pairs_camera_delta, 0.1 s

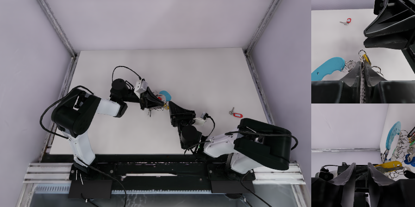R 75 9 769, -9 -86 51, 5 50 86, 14. L 24 -3 795, 99 9 -13, -15 84 -52, 2. Camera 853, -3 -49 -87

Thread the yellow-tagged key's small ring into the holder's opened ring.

R: position x=-2 y=+8 z=+4 rotation rx=-0.8 ry=-5.7 rz=-11.0 | L: position x=+0 y=-3 z=-3 rotation rx=+0.9 ry=+0.4 rz=+0.0 grip=-2
